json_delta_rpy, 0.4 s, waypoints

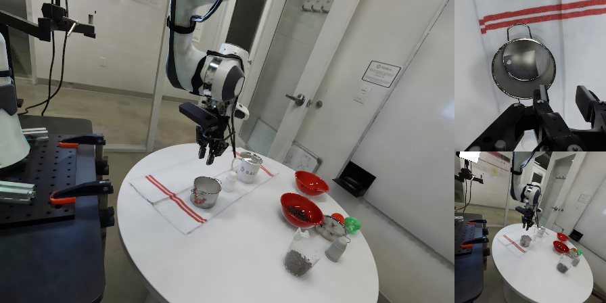R 501 28 146, 2 1 -100, -27 96 0, 36. Camera 157 -518 494, 55 72 -42, 83 -47 28

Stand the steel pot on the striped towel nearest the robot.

{"arm": {"position": {"x": -3.1, "y": -1.6, "z": 1.0}, "rotation": {"roll": -0.4, "pitch": 0.9, "yaw": -0.4}}}
